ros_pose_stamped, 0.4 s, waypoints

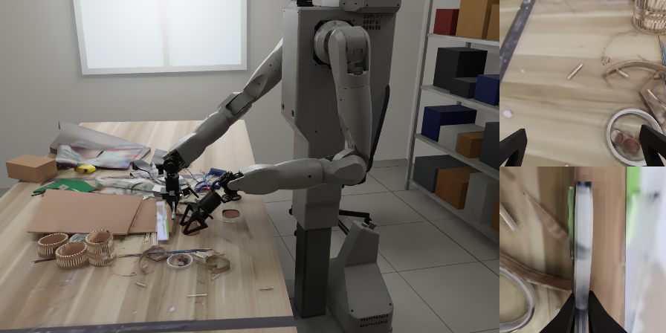R 596 -140 35, 0 -1 -100, 99 -14 0, 10. L 592 305 173, 77 11 -63, 0 -98 -18, 89. Base. Camera 716 1690 890, -23 -91 -34, -97 24 0
right_pose: {position: {x: 0.5963, y: -0.1396, z: 0.0355}, orientation: {x: 0.754, y: 0.657, z: -0.005, w: 0.002}}
right_gripper: {position: 0.0102}
left_pose: {position: {x: 0.5917, y: 0.3047, z: 0.1729}, orientation: {x: -0.903, y: 0.039, z: -0.421, w: 0.079}}
left_gripper: {position: 0.0889}
base: {forward: 0.0000, left: 0.0000, turn_left: 0.000}

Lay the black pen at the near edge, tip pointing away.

right_pose: {position: {x: 0.5984, y: -0.1387, z: 0.0394}, orientation: {x: 0.754, y: 0.657, z: -0.004, w: 0.003}}
right_gripper: {position: 0.0063}
